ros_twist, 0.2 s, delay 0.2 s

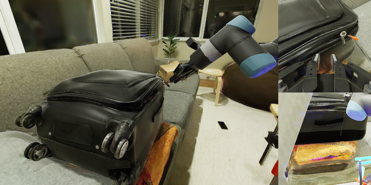R 731 -270 368, 70 1 -71, -32 -89 -32, 26. Camera 590 325 570, 43 -80 -40, -89 -46 -3

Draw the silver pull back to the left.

twist: {linear: {x: 0.012, y: -0.042, z: -0.018}, angular: {x: -0.13, y: 0.03, z: 0.12}}
gripper: {position: 0.026}
